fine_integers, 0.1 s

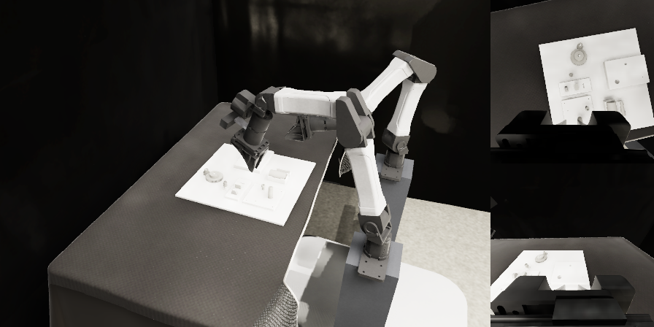R 363 -71 139, 97 -1 -25, 0 -100 0, 26. L 406 160 133, 36 -9 -93, -19 -98 2, 22. Camera 22 1153 819, 33 -78 -53, -92 -39 0
36258,-7052,13864,24803,-29,19198,2556,40614,15993,13327,30158,-2825,5810,2238

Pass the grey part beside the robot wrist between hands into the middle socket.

done
